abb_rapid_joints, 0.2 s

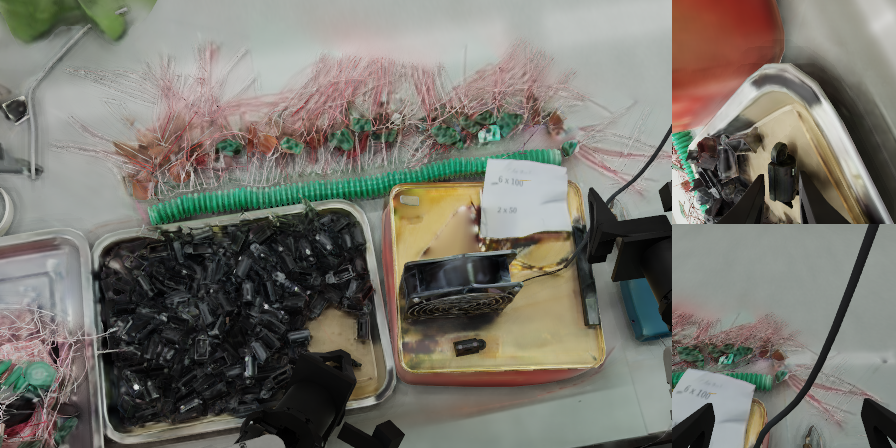R joints 31 -5 -4 126 -5 -27 -1, 441 -265 171, 92 -3 -38, -3 -100 1, 89. L joints 11 56 -70 -118 -49 26 21, 337 78 26, 53 -45 -72, -57 44 -70, 21. Camera 169 112 1022, 33 -6 -94, -17 -98 0
T_ROB_R: MoveAbsJ [31.0,-4.6,-3.7,126.1,-5.2,-27.4,-0.8], vmax, fine, tool0;
T_ROB_R: g_MoveTo 89.5;
T_ROB_L: MoveAbsJ [11.0,56.1,-70.5,-117.9,-49.1,25.6,21.4], vmax, fine, tool0;
T_ROB_L: g_MoveTo 20.8;

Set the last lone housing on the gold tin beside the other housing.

T_ROB_R: MoveAbsJ [30.9,-4.6,-3.7,126.3,-5.2,-27.7,-0.9], vmax, fine, tool0;
T_ROB_R: g_MoveTo 89.3;
T_ROB_L: MoveAbsJ [11.2,55.5,-70.5,-117.3,-49.2,25.5,21.5], vmax, fine, tool0;
T_ROB_L: g_MoveTo 18.2;
